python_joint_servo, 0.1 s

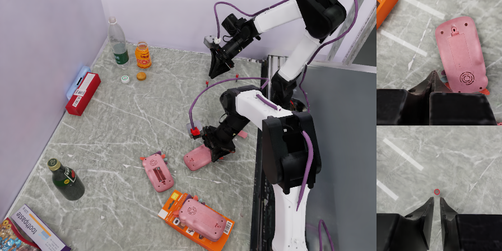R joints -35 79 34 -22 -53 -61, 272 -351 73, 66 52 -55, 62 -78 0, 11. L joints -65 123 92 -69 -36 -91, 217 2 53, 48 36 -80, 42 -89 -15, 0. Camera 216 461 850, 10 -58 -81, -98 -19 1
right.servo_j([-0.608, 1.378, 0.601, -0.382, -0.923, -1.063])
right.gripper.move(0.011)
left.servo_j([-1.138, 2.144, 1.610, -1.209, -0.627, -1.584])
left.gripper.move(0.000)

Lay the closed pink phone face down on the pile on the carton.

right.servo_j([-0.608, 1.377, 0.602, -0.388, -0.924, -1.067])
left.servo_j([-1.064, 2.227, 1.843, -1.336, -0.526, -1.797])
